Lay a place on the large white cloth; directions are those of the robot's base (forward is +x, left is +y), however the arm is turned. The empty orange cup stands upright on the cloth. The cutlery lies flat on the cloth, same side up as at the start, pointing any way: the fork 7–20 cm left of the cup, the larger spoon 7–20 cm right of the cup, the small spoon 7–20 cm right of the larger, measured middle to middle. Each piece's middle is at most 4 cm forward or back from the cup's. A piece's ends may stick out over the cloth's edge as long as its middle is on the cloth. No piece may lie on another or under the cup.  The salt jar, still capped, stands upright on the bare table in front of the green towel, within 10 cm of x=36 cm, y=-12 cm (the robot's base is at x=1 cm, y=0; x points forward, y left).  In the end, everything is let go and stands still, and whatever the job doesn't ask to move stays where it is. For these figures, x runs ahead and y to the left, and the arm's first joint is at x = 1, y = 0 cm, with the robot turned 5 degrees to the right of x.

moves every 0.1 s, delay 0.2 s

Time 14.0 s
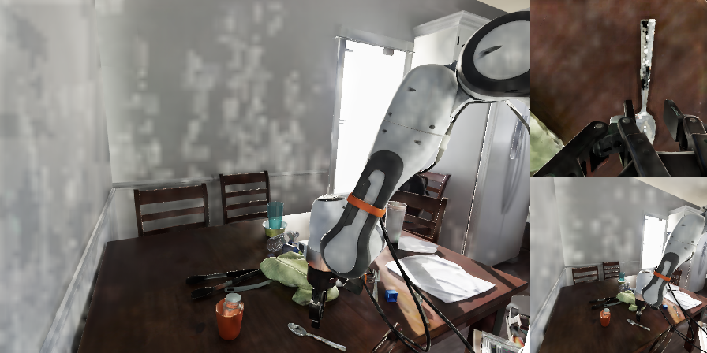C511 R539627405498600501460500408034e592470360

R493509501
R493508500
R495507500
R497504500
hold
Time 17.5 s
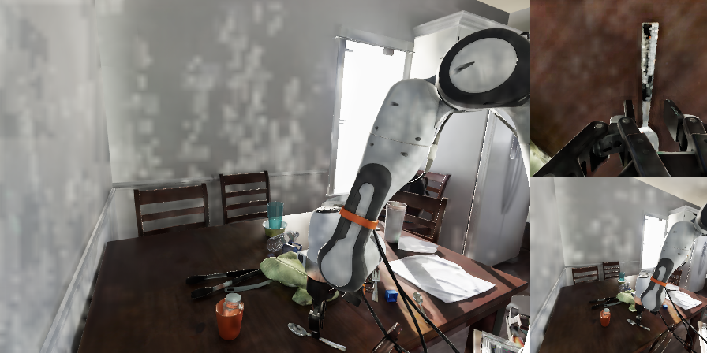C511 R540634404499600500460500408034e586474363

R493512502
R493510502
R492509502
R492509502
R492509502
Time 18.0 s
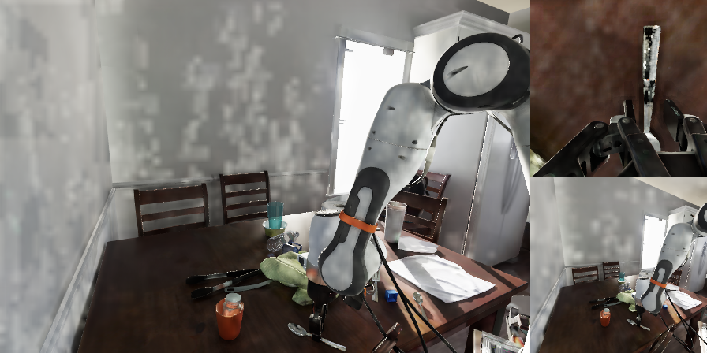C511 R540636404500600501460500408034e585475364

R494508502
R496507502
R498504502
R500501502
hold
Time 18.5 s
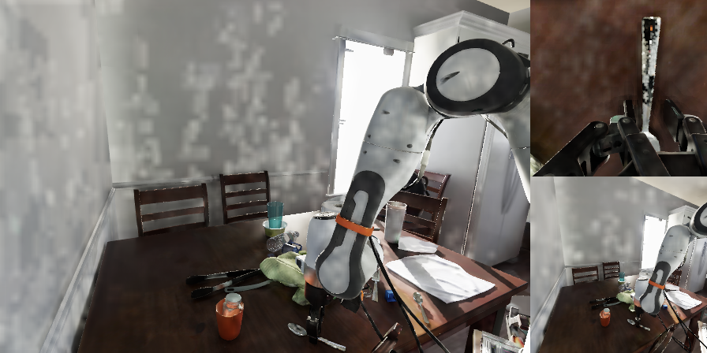C511 R538638404499600501460500408034e583477366

R501498500
R501498499
R501498499
R501498499
R501498499
R501498499
R501498499
R501498499
R501498499
R501498499
R501498499
R501498499
R501498499
R501498499
R501499499
hold
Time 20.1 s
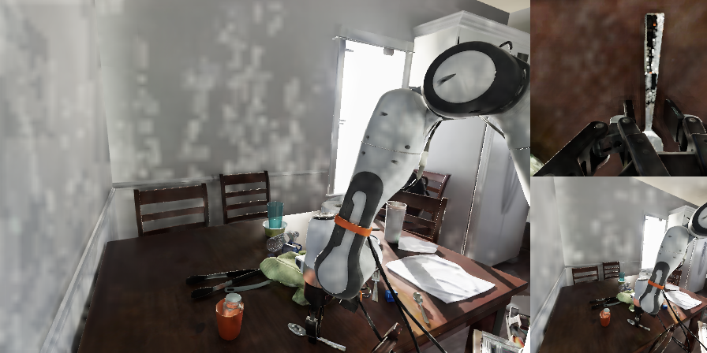C511 R538638405499600501460500408034e583477366

hold
R501500500499500499466
R500500500499500499466
R500500500499500499469
R500500500499500499479
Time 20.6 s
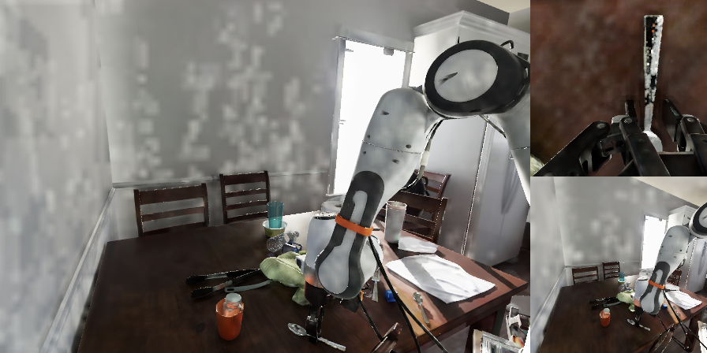C511 R538638404499600501460500408026e584477366

R500500500499500499488
R500500500500500499491
R500500501500500500491
R499500501500500500491
hold
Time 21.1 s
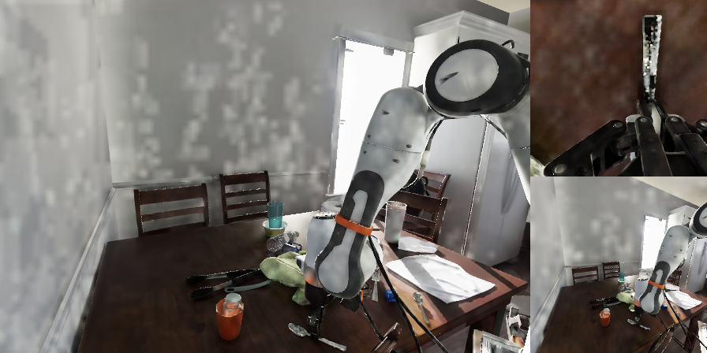C511 R539638404499600500460500408009e584477366

R499494501
R499488501
R504476503
R509465504
R527457511
R545453516
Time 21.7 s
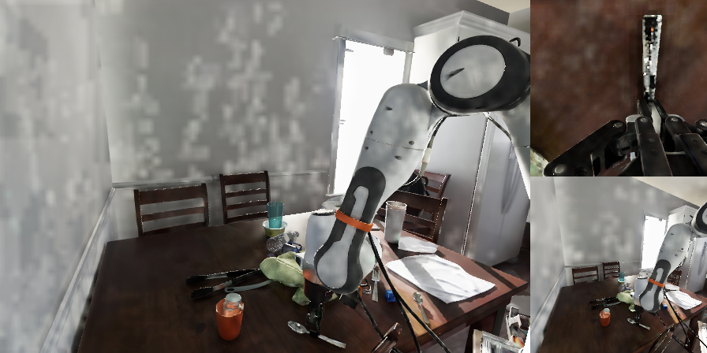C511 R538635404499600499460499408009e586475365

R555459518501501500491
R557466517
R554473514501502500491
R550479513
R549482513
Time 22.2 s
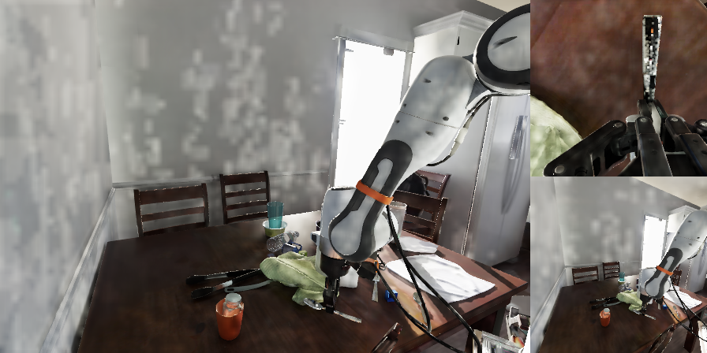C511 R553620412500600499458499409009e601466358

R548484514501501501491
R548485515
R548486517
R548487517501501500491
R547490519
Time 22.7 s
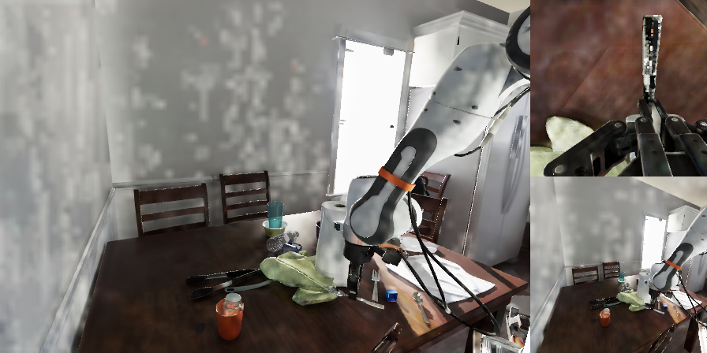C511 R568615417500600499457499410009e610463354

R547492519501502500491
R546493520
R546495521
R546496522501501501491
R545497524
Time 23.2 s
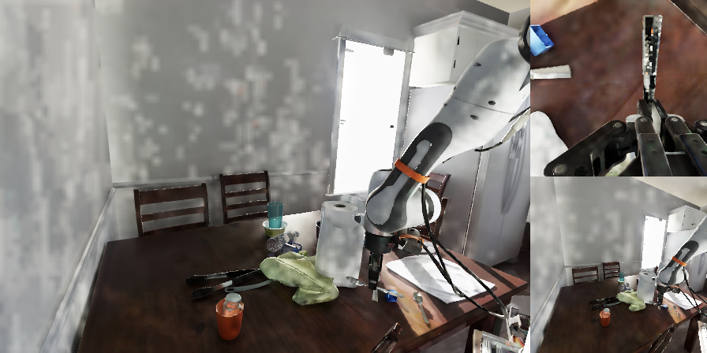C511 R585612425500600499455499411009e617462353

R544498525501501500491
R543499527
R542500529500502500491
R543503531
R543506532
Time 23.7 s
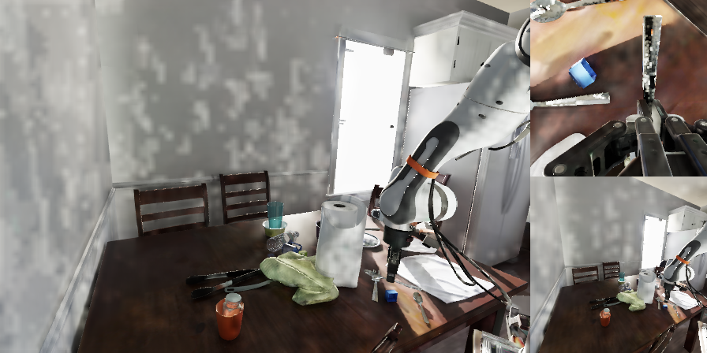C511 R603610433499600500454500411009e620462354

R543509533500502499491
R544511534
R544512534500503499491
R544512535
R544513536
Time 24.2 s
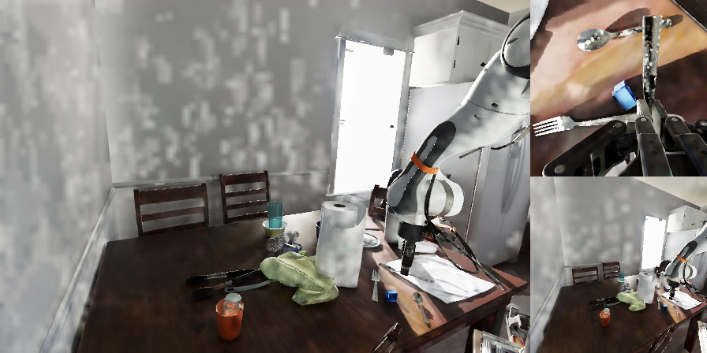C511 R616610442498600500452499412009e621463358

R545513536
R545514536500502499491
R545515536500503498491
R545516536500503498491
R545517537
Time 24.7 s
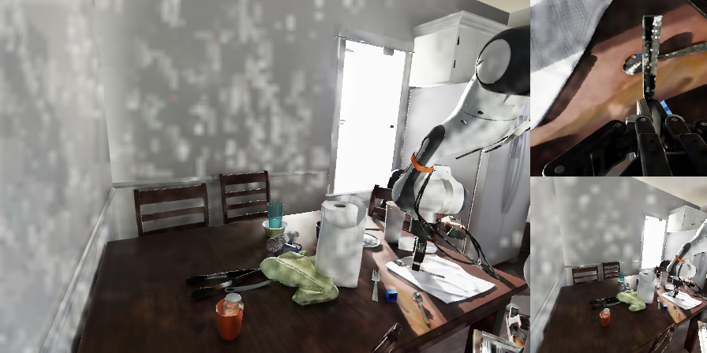C511 R631612452498600500451499413009e619466367

R545517537
R545518537499502499491
R544518537
R543518538500502500491
R542519538
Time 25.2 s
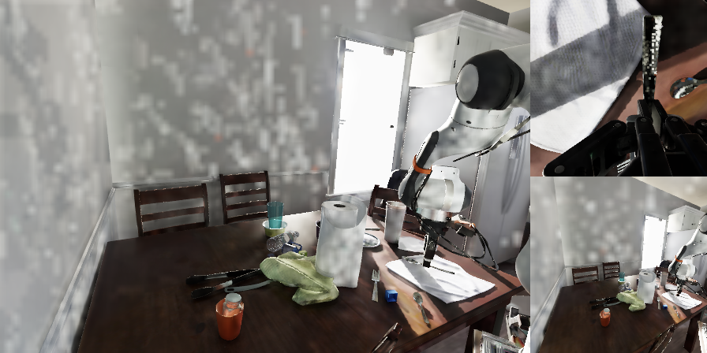C511 R647614462499600500449499414009e619471378

R542520538500502500491
R542521538
R541522538500503499491
R541524539
R541525538
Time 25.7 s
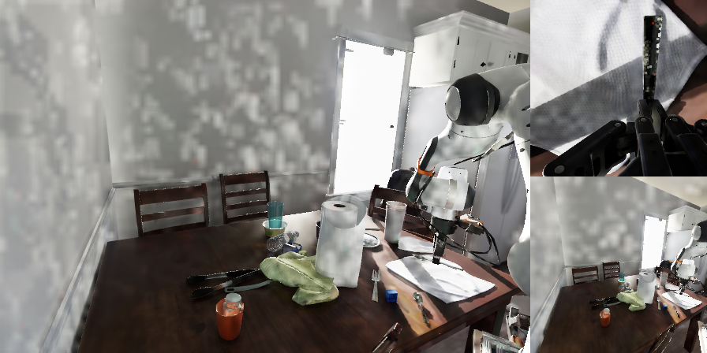C511 R662617472499600500447499415009e623478388

R541527538
R541529538501502500491
R538531536
R533532533
R527531529
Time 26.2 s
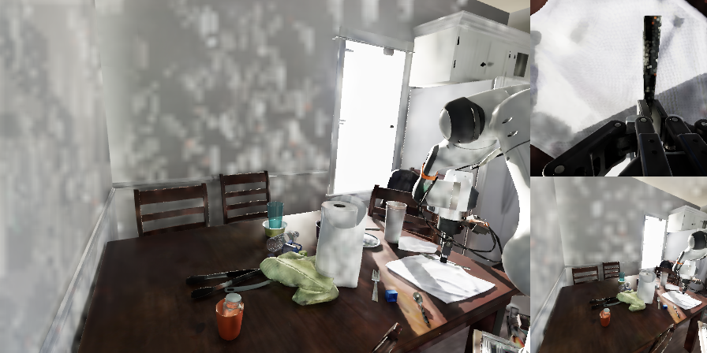C511 R676621482500600499446499416009e627487398

R517526523
R511526518
R506526515
R505526512
R505525511
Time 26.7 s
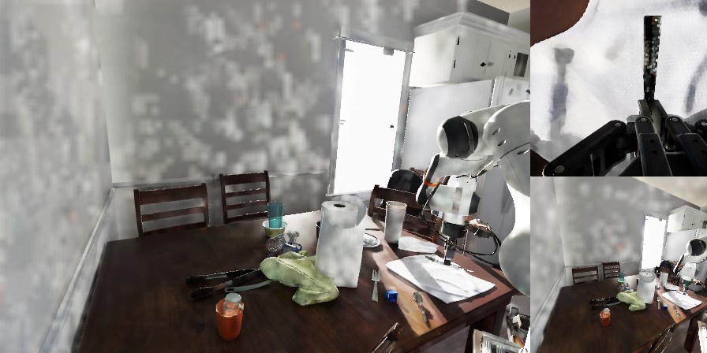C511 R684627488500600499445499416009e632496404

R505523510
R506522510
R506521510
R506522510
R505519509
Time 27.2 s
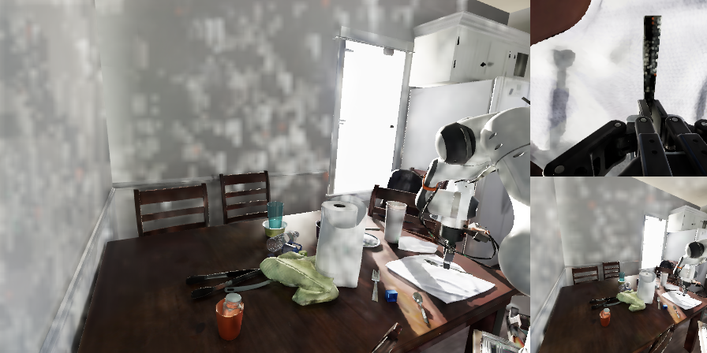C511 R685632489500600498445498416009e633499406

R504517509
R503514509
R503513508
R503512508
R503512507
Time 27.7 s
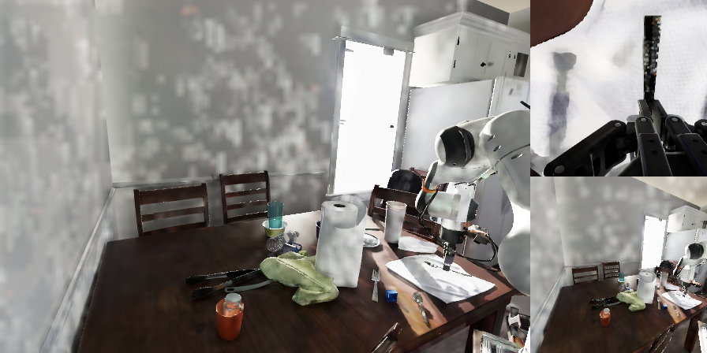C511 R685634489499600498445498416009e633501407

R504511507
R504509506
R503505504
R501501503
hold
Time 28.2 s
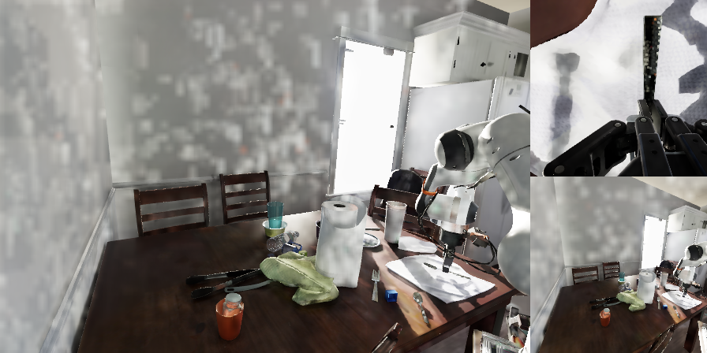C511 R686637491499600500445499417009e634503409

R499497500
R499498499
R499498498
R499498498
R499499498
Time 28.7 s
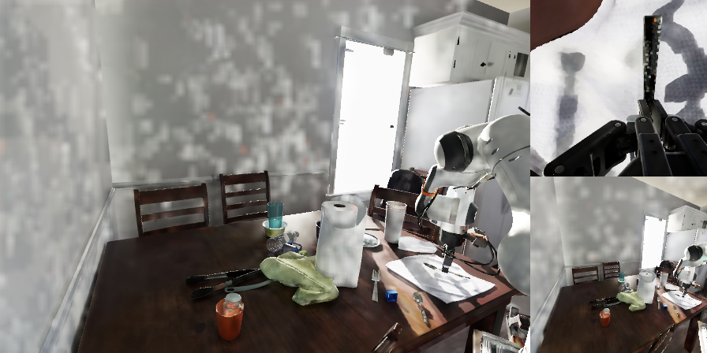C511 R686637492499600500445500417009e634504409

R499499498
R499499498
R499499498
R499499498
R499499498
R499499498
R499499498
R499499498
R499498498
R499498498
R499498499
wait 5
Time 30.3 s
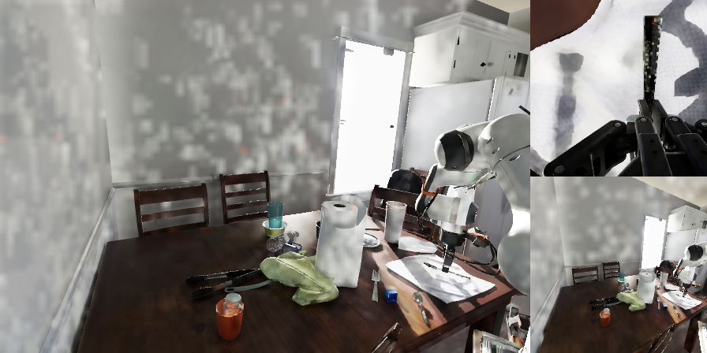C511 R686637491499600500445500417009e634503409

R500501500500500500521
R500500500500500500521
R500492500500500500520
R500484500500500500512
R485469495496506500500
R470457489493512500500
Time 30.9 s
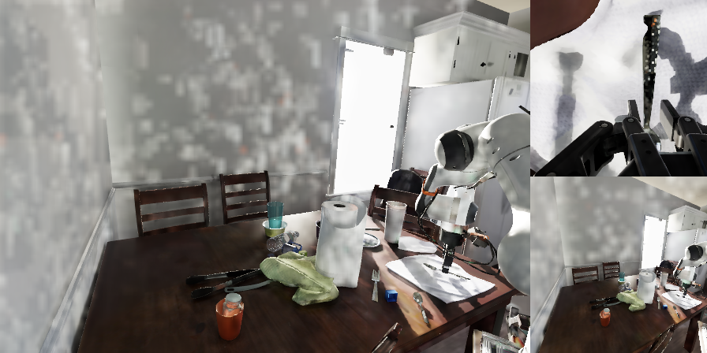C511 R686636491499600501445500417028e634502408

R458459483489519500500
R453465480486523499500
R454475477484525499500
R458484476483526498500
R461489476483527497500
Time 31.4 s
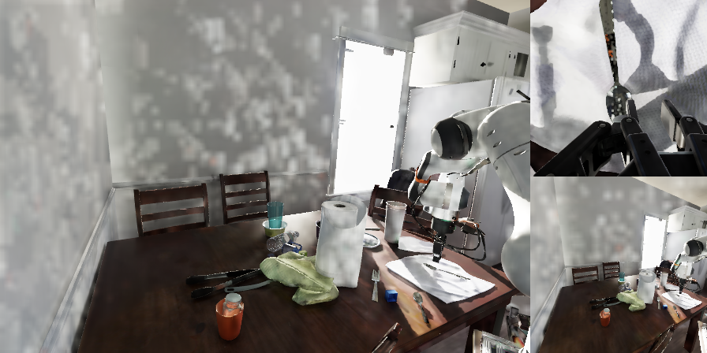C511 R673624490496600494432493427029e627496405

R463490477483527497500
R463491479483527496500
R463490482484527496500
R462490484484527496500
R461490486484527496500
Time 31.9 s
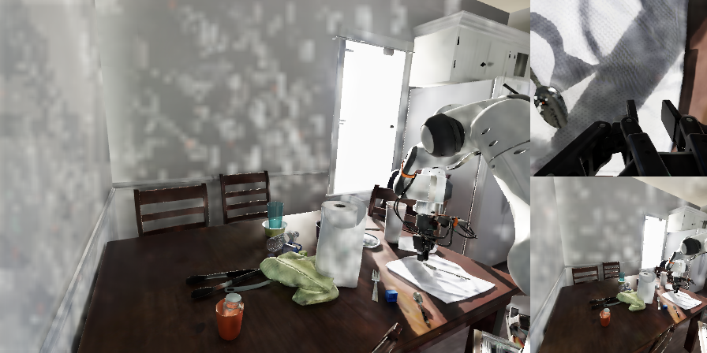C511 R653621482490597477412480456029e619493403

R460491487484528497500
R459492488484528497500
R459494489484528497500
R458496489484528497500
R458499490484528497500
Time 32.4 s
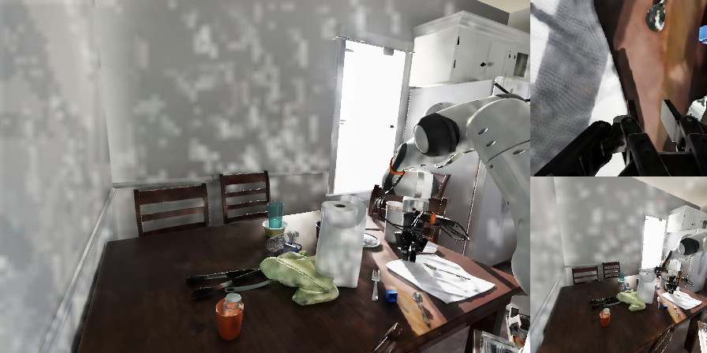C511 R637619476482592466404476486029e615493402

R457501490484528497500
R457505491484527497500
R460509491484526497500
R471510493487520497500
R477514494489517497500
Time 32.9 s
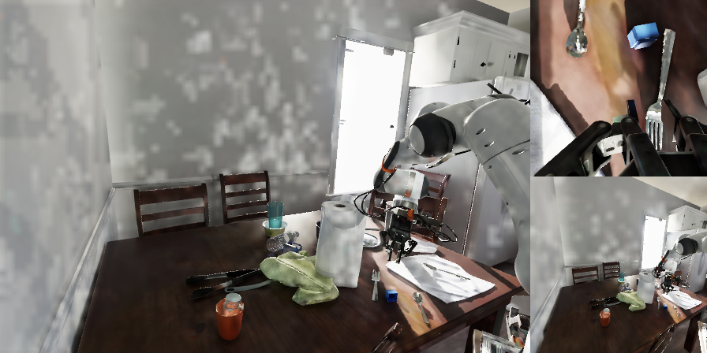C511 R620617471469586459405476521029e612494402

R482515495490514497500
R484515495490513498500
R486514495491511498500
R489512497492509498500
R493512498494507497500
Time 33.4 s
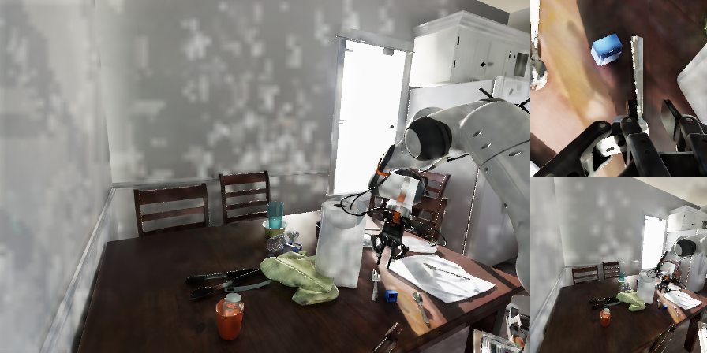C511 R610622469462582457411479540029e610496403

R495512499495505497500
R497513499495504497500
R498514500496504497500
R499515501496504497500
R500514502497503497500
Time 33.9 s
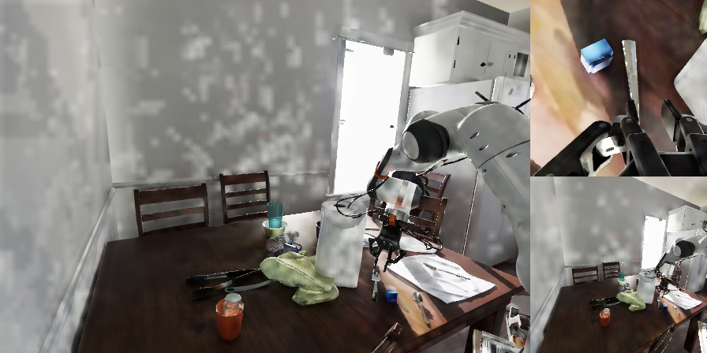C511 R608624468460581456412480544029e609497404

R500512503497503497500
R501510504498503497500
R501508505498503497500
R502508505498503497500
R502507505498503497500
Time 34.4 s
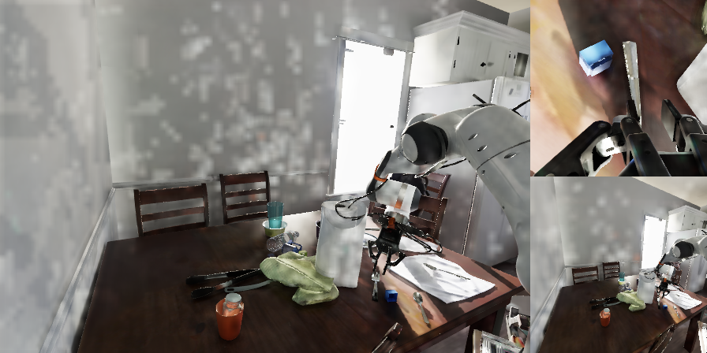C511 R607626467460580455413481544029e609499405

R502507505498502497500
R502506506
R502504505
R501501503
hold
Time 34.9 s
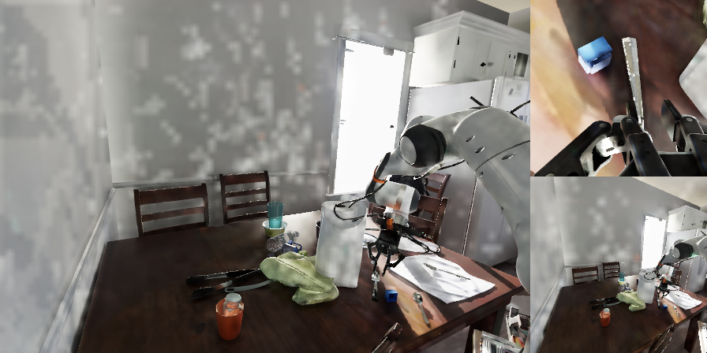C511 R607628468461580455413484547029e609500406

R501497499
R501497498
R501497497
R501497497
R500497497
R500497497
R500498497
R500498498
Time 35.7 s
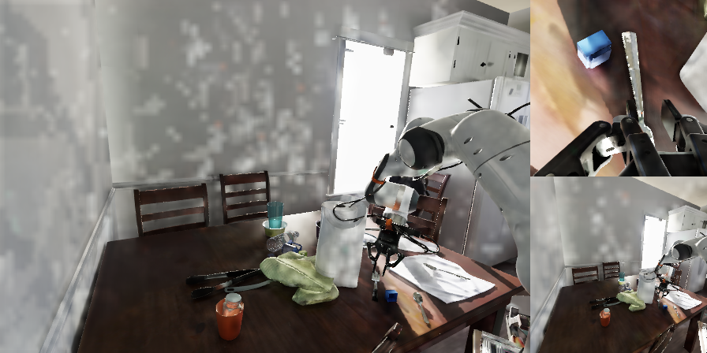C511 R608628469461580455413484547029e609501407

R500498499
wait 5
R499506499
R498512499
R497517499
R497521499
R497523500
R497523502
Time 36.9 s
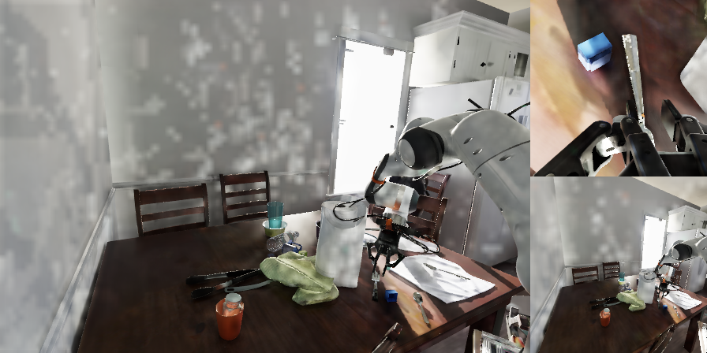C511 R607628468461580454413484547029e608501407

R497520504
R497518506
R497517508503500501500
R498517508503500501500
R498517508503500501500
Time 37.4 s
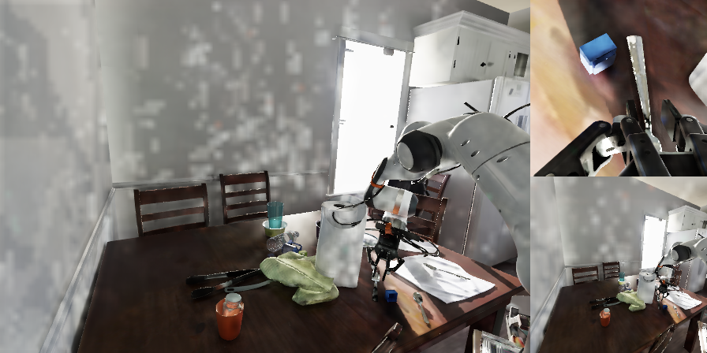C511 R607632466461579452413486547029e608503408

R498517508503500501500
R498517508503500501500
R498517509503501501500
R498517509503501500500
R499516509503501500500
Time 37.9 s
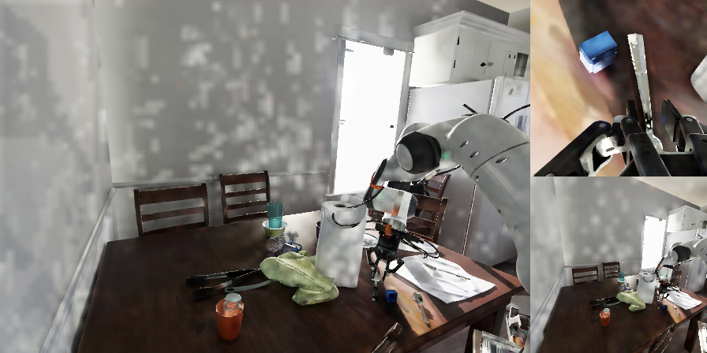C511 R607633466461579452413485547029e608504408

R498514508503500501500
R498513508503501501500
R498513508503501501500
R499512506
R500508504
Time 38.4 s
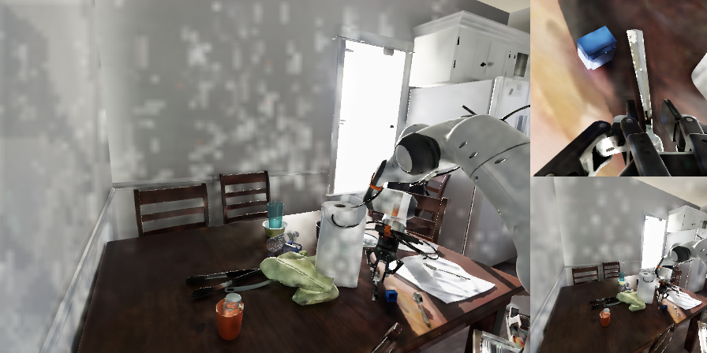C511 R606634467461579453413485547029e608505408

R501504503
R501500502
hold
hold
hold
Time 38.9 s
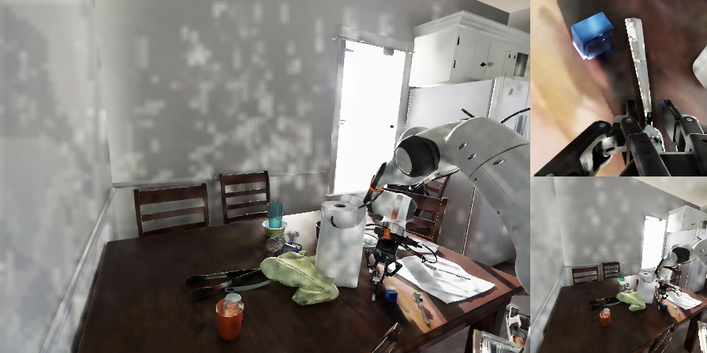C511 R606637468460580455413483547029e608506409

hold
hold
R500500499500499500470
R500500499500499500470
R500500499500499499473
R500499500500500499483
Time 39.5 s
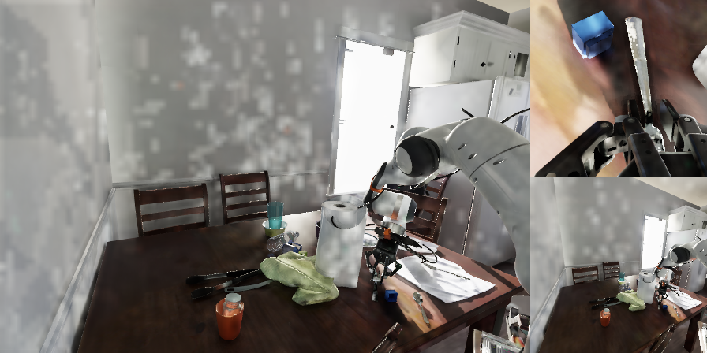C511 R606637468460580455413483547017e609506409

R501499500500500499486
R501499500500500499486
R501499500500500499509
R501498500500500499509
R499498497500500499509
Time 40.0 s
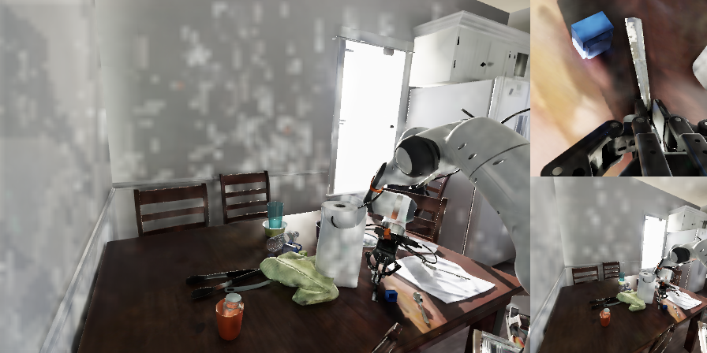C511 R606637468460580455413483547014e608506409

R498498493
R498499491
R498499491
R498499491
R498499491
R498499491
R499499492
R500499493
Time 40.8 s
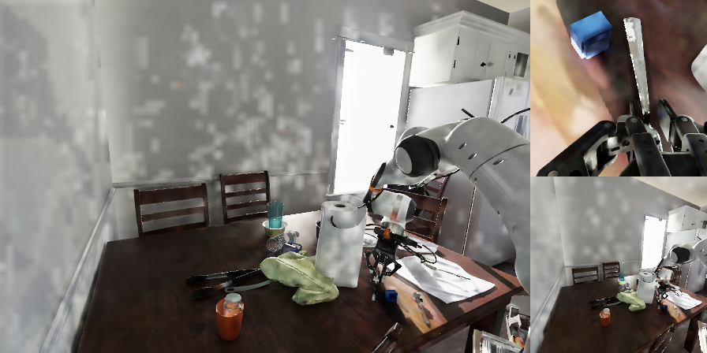C511 R606637468460580455413483546023e608506409

R501499494
R501499496
R501499498
hold
hold
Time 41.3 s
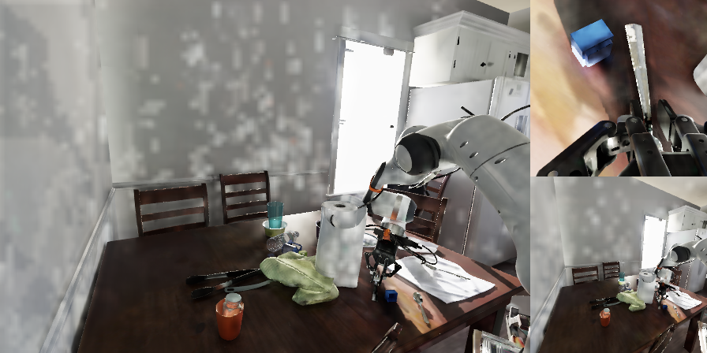C511 R605637466460580455413483547022e608505408

R502499501
R502499501
R502499501
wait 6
R499499501500500500477
R500499501500500500477
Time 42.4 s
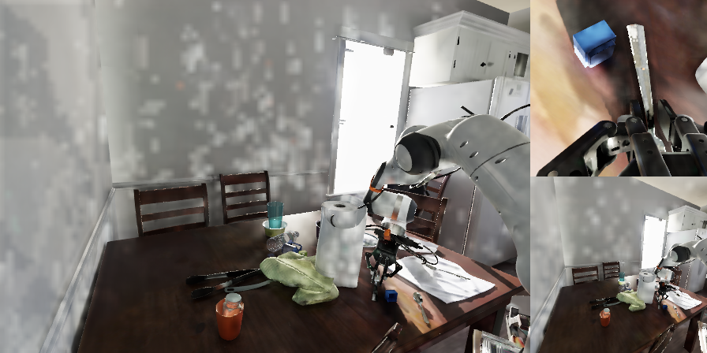C511 R606637466461580455413484547022e608505408

R500499501500500500479
R500499501500500500489
R500499501500500500490
R500499501500500500490
hold
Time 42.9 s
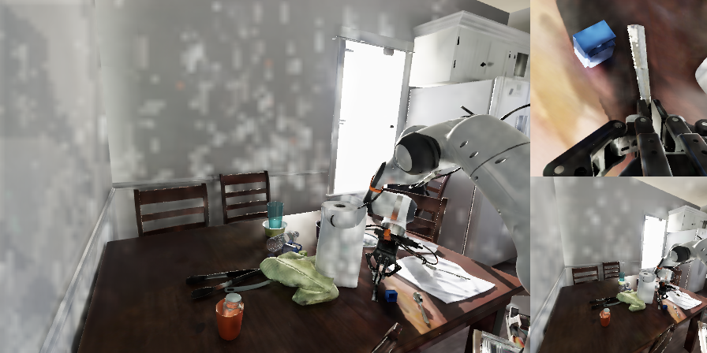C511 R606637466461580455413484547010e608504408

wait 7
R500494500
R500488500
R504475498499498500490
R508464496499497500490
R517461493499489501490
R523462490499482501490
R529468488499476501490
R531475488499472502490
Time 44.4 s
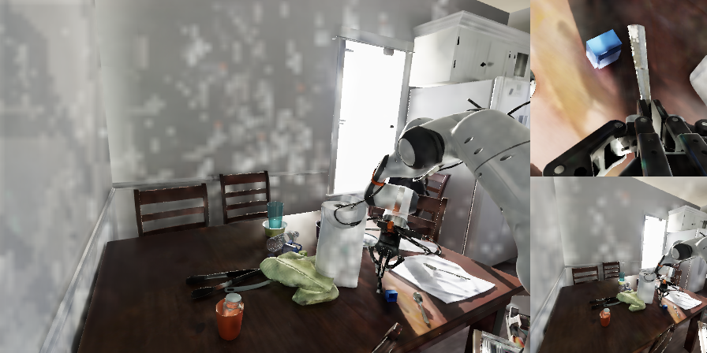C511 R610628466465581453410485541010e608501406

R533481488499471502490
R535484489498470502490
R536486489498470502490
R536486489498470502490
R536487489498470503490
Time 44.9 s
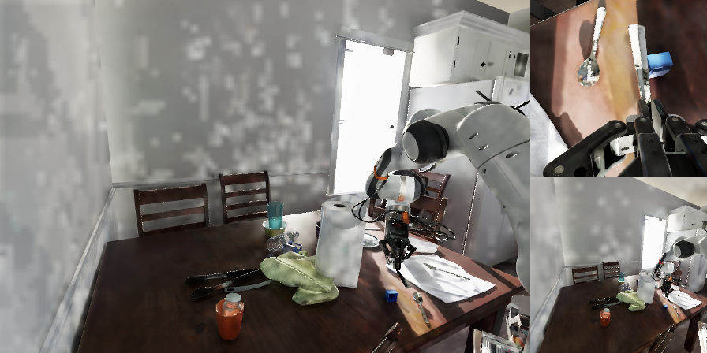C511 R624619463485581444401486506010e609497404

R536487489498470503490
R536489488498470503490
R536491487499471503490
R536496487499470503490
R536500487500470503490
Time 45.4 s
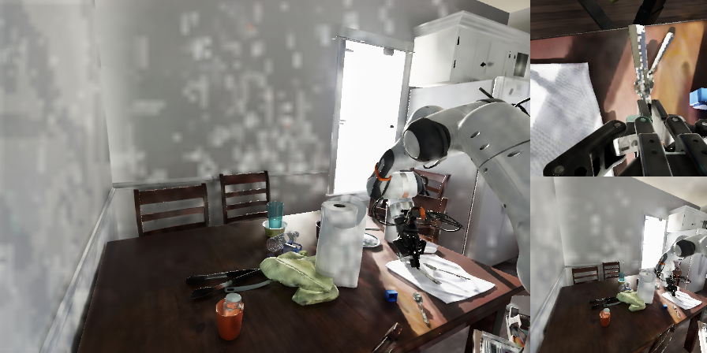C511 R638615461505580440404486474010e609496403

R535506486500470503490
R534511486500470503490
R531519486500470503490
R527525487500469503490
R519531489500472503490
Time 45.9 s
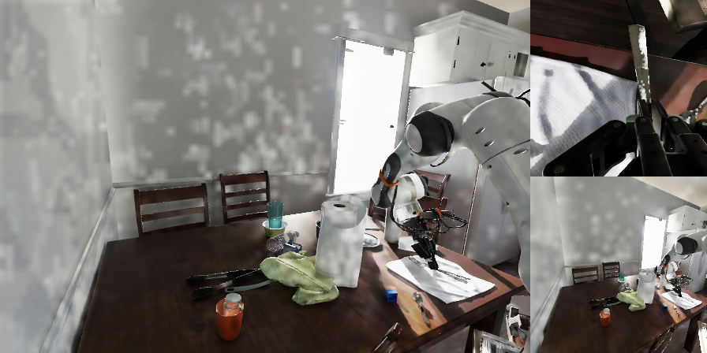C511 R653616458526579445420486442010e609493401

R512531490500476503490
R506529492499481503490
R503523494499486503490
R501521496499491502490
R500520498500494502490
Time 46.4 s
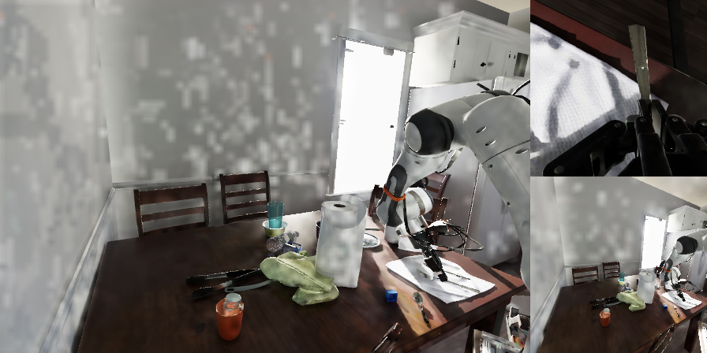C511 R661625456540580455440486421010e608492400

R500520499500496502490
R499520499499497502490
R499520499499497502490
R499520500499497502490
R499520501499498502490
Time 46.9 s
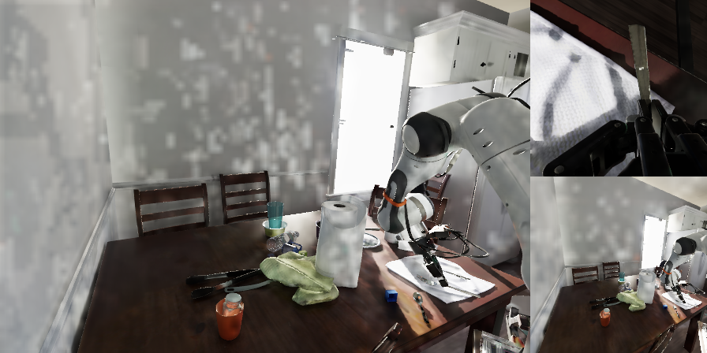C511 R661629455542580457443486419010e607493401

R499518501500498502490
R499515502
R499512503
R498510502
R498509502
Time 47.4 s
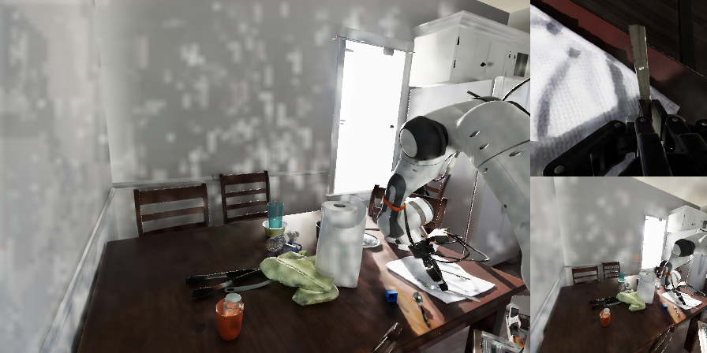C511 R661633455543579457444486418010e606495402

R498509501
R499507501
R500505501
R500502501
hold
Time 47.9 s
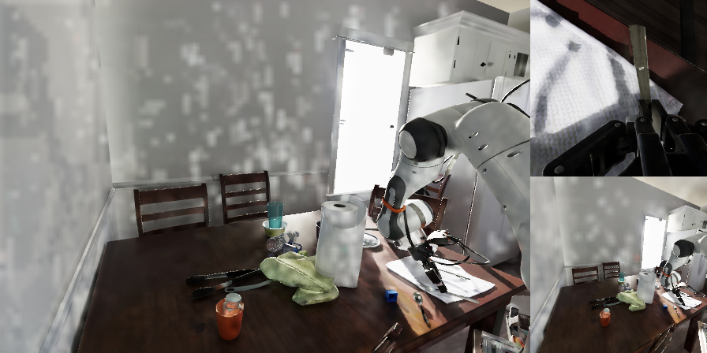C511 R661635455543580458446485417009e606496403

R498499501
R498499501
hold
hold
hold
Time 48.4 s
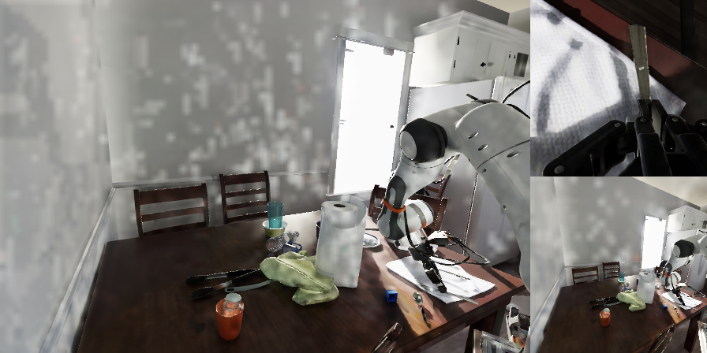C511 R661635456542580458446485417009e607496403

hold
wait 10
R500499498499500500524
R500499499499500500524
R500499499499500500523
R500500500500500500515
